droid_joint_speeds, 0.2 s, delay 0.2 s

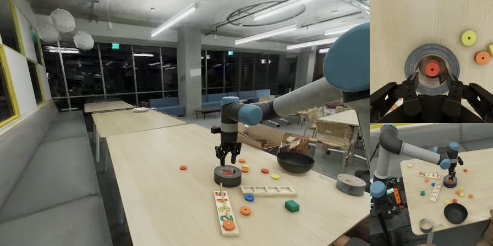R joints -205 -70 95 -115 -90 -5, 600 -128 95, 0 0 -100, -34 -94 0, 51. Camera 195 563 477, 68 -69 -24, -72 -70 -3

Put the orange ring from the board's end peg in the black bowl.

[0.59, -0.49, 0.62, -0.12, 0.00, 0.59, 0.40]
